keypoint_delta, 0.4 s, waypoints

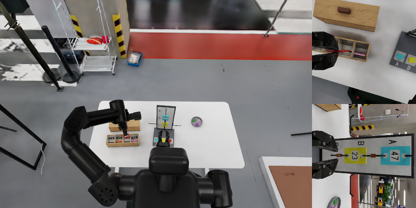R 63 1178 566, 8 17 98, 100 0 -9, 19. L -214 1148 534, 1 100 -6, 24 -6 -97, 5. Camera 1324, 0 82 57, 100 0 0

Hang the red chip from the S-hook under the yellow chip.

R492496479453502502533502500 L554494502498501512498499502
